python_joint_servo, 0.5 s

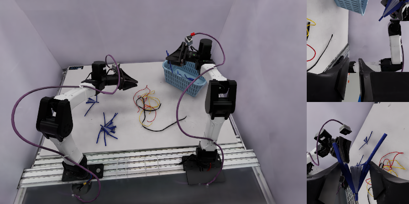R joints -5 112 90 12 -69 49, 487 -182 287, 44 89 -7, 45 -29 -84, 51. L joints -18 104 75 3 52 -70, 388 14 225, 27 -92 -28, 10 -27 96, 20. Camera -186 -46 864, 57 -4 -82, -8 -100 -1
right.servo_j([-0.093, 1.951, 1.567, 0.213, -1.201, 0.851])
right.gripper.move(0.051)
left.servo_j([-0.313, 1.822, 1.307, 0.046, 0.910, -1.214])
left.gripper.move(0.020)

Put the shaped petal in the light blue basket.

right.servo_j([-0.190, 2.106, 2.018, -0.701, -1.142, -0.084])
right.gripper.move(0.045)
left.servo_j([-0.203, 1.812, 1.427, -0.533, 0.672, -1.098])
left.gripper.move(0.021)
